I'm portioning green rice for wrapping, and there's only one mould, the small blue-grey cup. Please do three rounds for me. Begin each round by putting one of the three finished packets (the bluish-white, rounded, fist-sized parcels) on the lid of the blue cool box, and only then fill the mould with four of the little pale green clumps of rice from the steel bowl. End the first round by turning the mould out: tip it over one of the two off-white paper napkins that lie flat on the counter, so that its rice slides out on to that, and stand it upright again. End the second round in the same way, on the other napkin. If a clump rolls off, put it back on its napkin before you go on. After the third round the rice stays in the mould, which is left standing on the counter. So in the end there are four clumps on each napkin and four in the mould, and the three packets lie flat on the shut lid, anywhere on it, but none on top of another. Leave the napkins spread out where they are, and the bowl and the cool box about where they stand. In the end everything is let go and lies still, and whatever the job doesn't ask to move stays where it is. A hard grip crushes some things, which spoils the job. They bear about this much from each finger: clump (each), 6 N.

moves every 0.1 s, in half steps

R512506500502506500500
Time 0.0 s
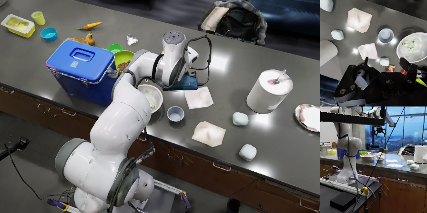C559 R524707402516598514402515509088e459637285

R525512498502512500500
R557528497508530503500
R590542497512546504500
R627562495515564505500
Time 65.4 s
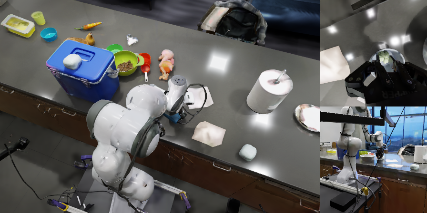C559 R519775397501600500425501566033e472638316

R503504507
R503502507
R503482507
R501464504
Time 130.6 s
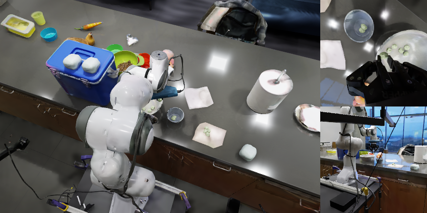C559 R501757415501600501401501485026e467637313

R648510379
R614528399
R586546421
R543552450
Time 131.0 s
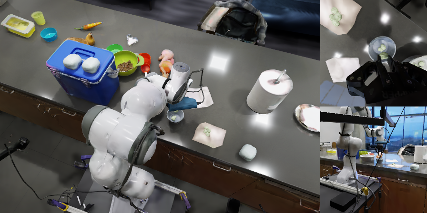C559 R521761401500600499401500486026e470637311

R515554472
R500540488
R495524495
R494510497
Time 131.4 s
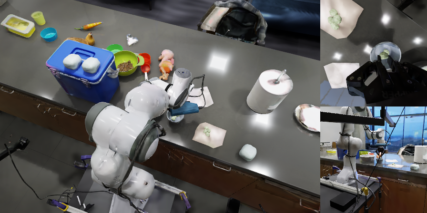C559 R522767399500600498401500485026e471638313

R494502497
R494500497
R492500497
R493500495
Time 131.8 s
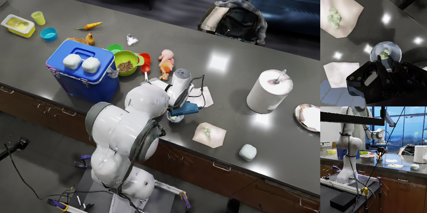C559 R522768399501600499401500484026e471638313

R495496495
R497494495
R499494496
R498494498
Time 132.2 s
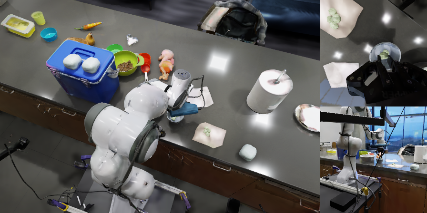C559 R522767398501600500401501484026e471637312

hold
hold
hold
hold
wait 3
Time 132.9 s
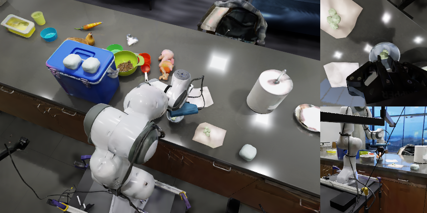C559 R522767398500600500401500484026e471637312

R500512502
R500522500
R502542502
R503560505
R503560505
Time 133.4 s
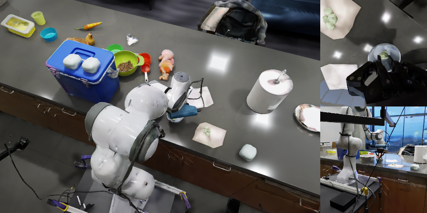C559 R521770398500600501401500484026e471638313

R505554505
R505536507498500500507
R505520509500500500507
R505510509500498500506
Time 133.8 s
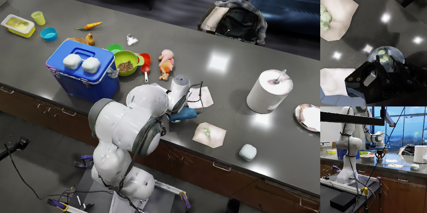C559 R521776397499600500401499485033e473639317

R507506509
R507506509
R507506509
R507506507
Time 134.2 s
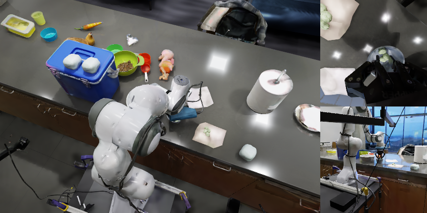C559 R521776398499600500401499484033e473639317

R505506507
R505504507
R503502505
R503484505
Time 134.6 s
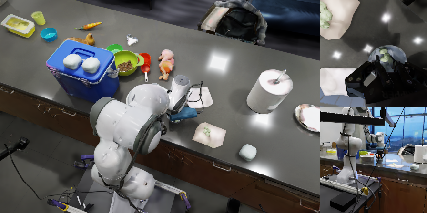C559 R522777398500600500401500484033e473639318

R500468502
R496430501
R488398496
R472390499496496499500
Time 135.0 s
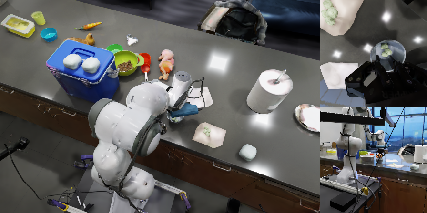C559 R522770401499600501401500483033e472638316

R459396503494492497500
R433424515489476494500
R412452528485462491500
R387472548480448489500
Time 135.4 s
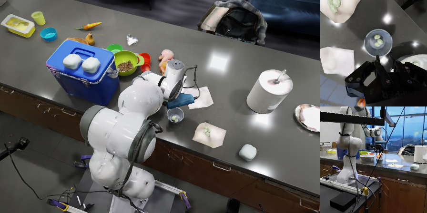C559 R515760406500600500404500473033e469637311

R370484562478440488500
R378492565478438488500
R394498564478438488500
R429512549480448489500
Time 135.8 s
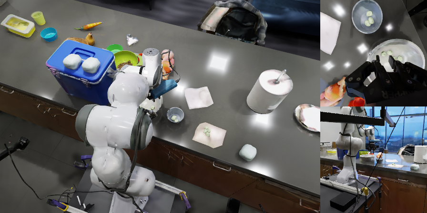C559 R491758418506600493419501441033e466638317

R453522537482460489500
R476548524486476489500
R485570518489486492500
R497568508491494492500
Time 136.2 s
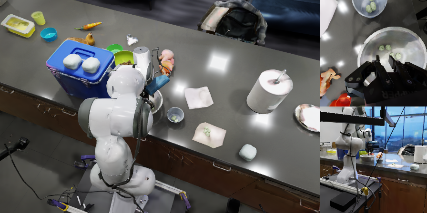C559 R484764422509599489427499431033e466640325

R505558507495496493500
R510532504499498492500
R512510504499500492500
R512494502501500492500
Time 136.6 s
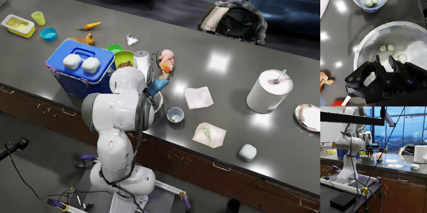C559 R483772423509599487429497430033e466643331

R510490502501500492500
R511490498501500492500
R511492496499500492500
R507492495501502494500
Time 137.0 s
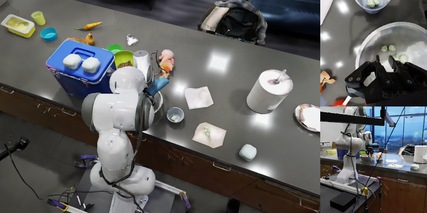C559 R484772424511599487429499429033e466643331

R505492497
R501494496
R501494496
R501496494
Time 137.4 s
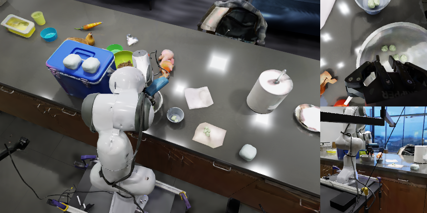C559 R484771424512599488429500430033e466643331

R501496494
R501498492
R499500492
R499502492
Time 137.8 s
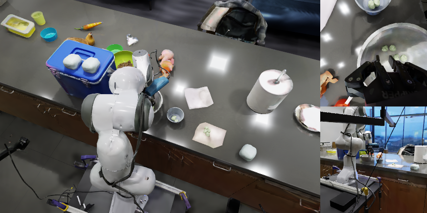C559 R485771424512599488428500430033e466642331

R499502494
R499502496
hold
hold
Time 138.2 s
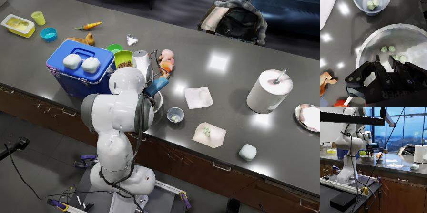C559 R484771423512598488428500430033e466642330

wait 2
R497504495502490502500
R492508488503482505500
R484516475506460511500
R478524462511440518500
R471526455513432522500
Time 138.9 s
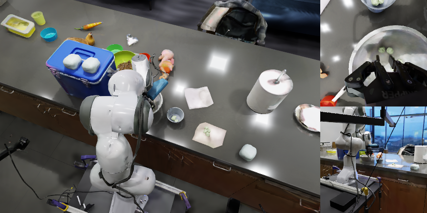C559 R482774420510599492444499417033e466641327

R470526448514430525500
R476518460513444520500
R483510471512458516500
R490514488508474512500
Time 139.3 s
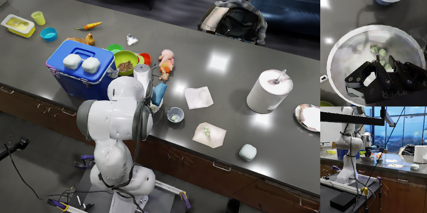C559 R479778413503600497468498405033e465639323

R494522501507486507500
R497526508505492505500
R496530510503496505500
R503530509503498505500
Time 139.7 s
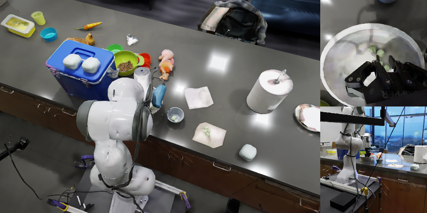C559 R479780411502600499472499404033e466639322

R507528509
R513524508
R519518507
R515514509
